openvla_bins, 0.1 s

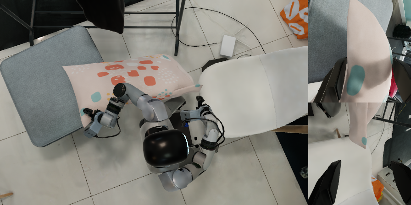R 213 8 1217, -12 -39 91, -15 -90 -40, 69. L -325 55 1275, -72 -20 66, -51 -50 -70, 61. Camera 1878, 0 -16 -99

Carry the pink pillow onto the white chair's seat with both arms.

130 130 129 127 126 129 255 127 128 128 128 129 129 165
